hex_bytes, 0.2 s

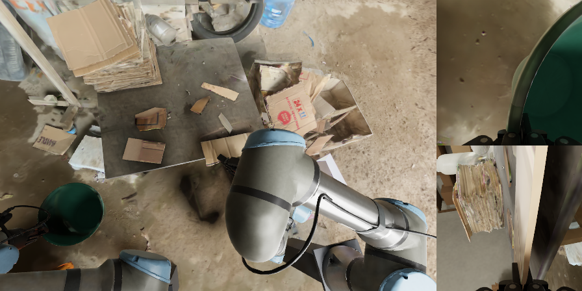R 73 666 182, -80 15 57, 5 98 -19, 4. L -603 942 -62, 20 97 17, 73 -26 63, 3. Camera 1139, 9 94 32, 100 -9 0

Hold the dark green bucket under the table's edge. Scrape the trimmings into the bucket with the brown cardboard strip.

7F07757FA7028018CCFF37DF85D79D800800800FFE
